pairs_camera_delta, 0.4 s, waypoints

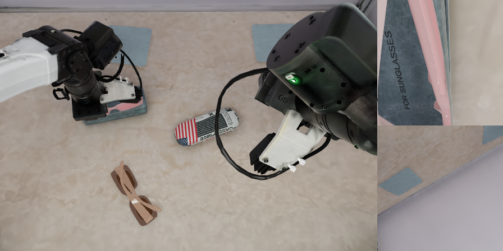R 133 -53 429, -14 -27 95, -88 -42 -24, 60. L -214 -37 720, -8 32 95, 18 94 -30, 21. Camera 701, 1 -45 -89

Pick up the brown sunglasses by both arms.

R: position x=+0 y=+0 z=+0 rotation rx=+0.3 ry=+0.6 rz=+0.3 grip=+1 | L: position x=+2 y=+0 z=+2 rotation rx=-0.2 ry=+0.7 rz=+0.7
